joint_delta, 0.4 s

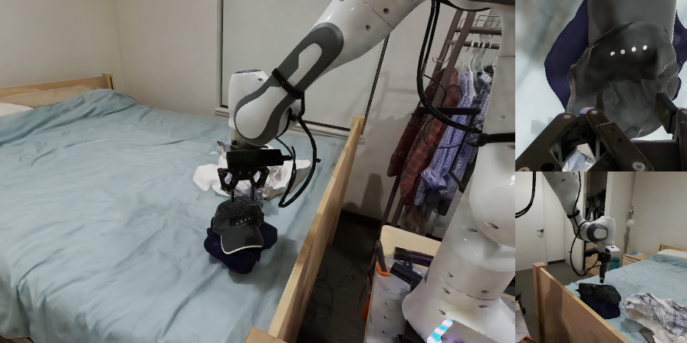R joints -7 11 5 -133 -2 144 44, 524 -15 280, 1 -1 -100, 68 73 0, 53. Camera 156 532 707, 45 -77 -46, -84 -53 6

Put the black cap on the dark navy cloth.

R499409502533516372485501
